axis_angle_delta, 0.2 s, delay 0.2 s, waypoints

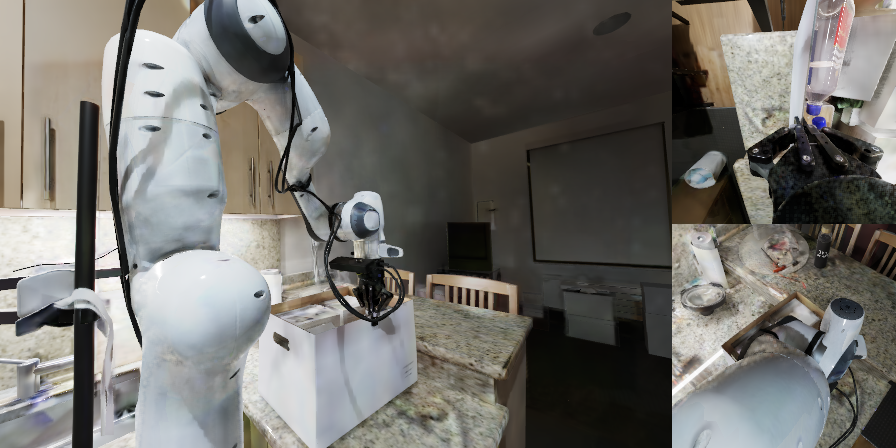R 446 64 253, -1 -2 -100, 7 100 -2, 4. Camera -84 -341 502, 70 71 3, 71 -70 -4

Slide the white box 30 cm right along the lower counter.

position: 0.4 -2.4 1.6; rotation: 0.67 -0.34 -0.66 2.0; gripper: 0.0
